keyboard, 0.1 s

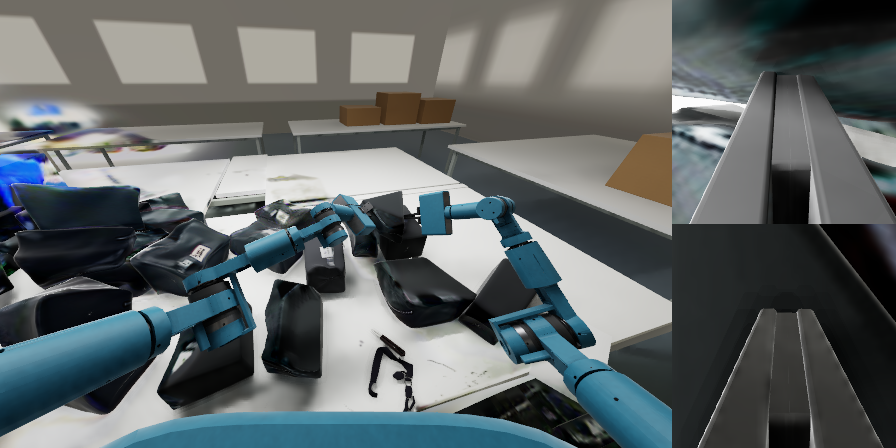R 268 435 692, -59 50 63, 8 82 -57, 0. L 118 428 683, 52 49 70, 55 44 -71, 0. Base. Camera 607, 0 56 83, 100 0 0

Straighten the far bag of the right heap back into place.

R> a2 r1 s1 L> a2 r1 s2
